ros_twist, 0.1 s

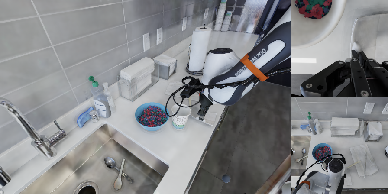R 425 32 49, 0 -1 -100, 37 -93 1, 8. Camera 156 507 584, 67 -39 -63, -53 -85 -4

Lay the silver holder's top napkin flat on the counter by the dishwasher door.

twist: {linear: {x: -0.007, y: 0.010, z: -0.022}, angular: {x: 0.00, y: 0.00, z: 0.00}}
gripper: {position: 0.000}
